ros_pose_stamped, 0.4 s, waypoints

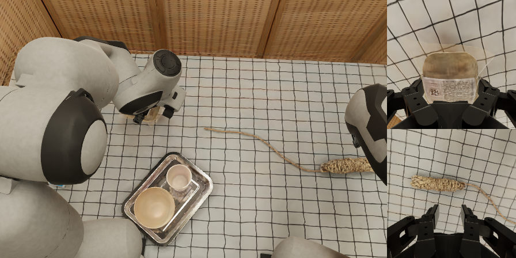R 346 -382 220, 0 0 -100, -25 97 0, 35. L 446 230 69, 9 31 -95, -97 25 -1, 76. Camera -5 20 1025, 38 4 -92, 12 -99 0
right_pose: {position: {x: 0.3460, y: -0.3822, z: 0.2202}, orientation: {x: -0.128, y: 0.992, z: 0.000, w: 0.001}}
right_gripper: {position: 0.0349}
left_pose: {position: {x: 0.4459, y: 0.2302, z: 0.0690}, orientation: {x: -0.607, y: 0.778, z: 0.097, w: 0.133}}
left_gripper: {position: 0.0758}

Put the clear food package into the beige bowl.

right_pose: {position: {x: 0.3465, y: -0.3832, z: 0.2196}, orientation: {x: -0.127, y: 0.992, z: 0.001, w: 0.001}}
right_gripper: {position: 0.0346}
left_pose: {position: {x: 0.4354, y: 0.2324, z: 0.0822}, orientation: {x: -0.611, y: 0.773, z: 0.106, w: 0.137}}
left_gripper: {position: 0.0760}
